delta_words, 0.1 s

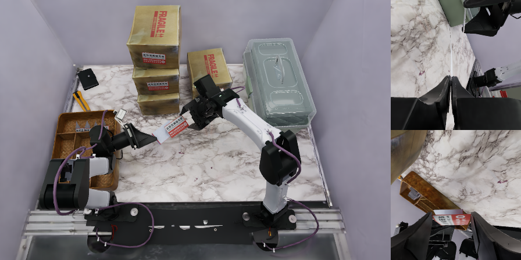R -25 825 472, -41 87 29, 56 49 -67, 52. L -162 847 402, 87 6 48, 28 -88 -39, 0. Camera 982, 1 89 46, 100 -1 0

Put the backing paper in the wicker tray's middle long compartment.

R left 7 down 8 away 8 tipaway 6 cw 4 tipleft 2 close 6 L left 33 near 23 ccw 1 tipleft 4 close 1
